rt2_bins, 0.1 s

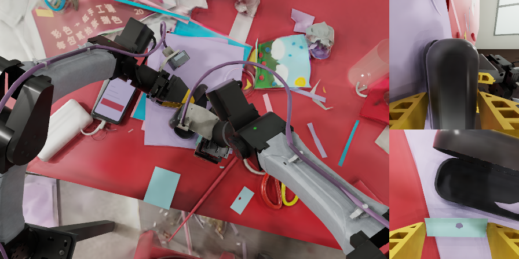R 319 8 38, 11 42 -90, 99 -16 4, 62. L 385 69 51, -21 -93 -32, -15 -29 94, 50. Camera 147 9 736, 25 4 -97, 21 -98 2

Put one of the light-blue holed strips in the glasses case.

0 130 128 129 130 129 123 98 128 128 128 128 128 128 130
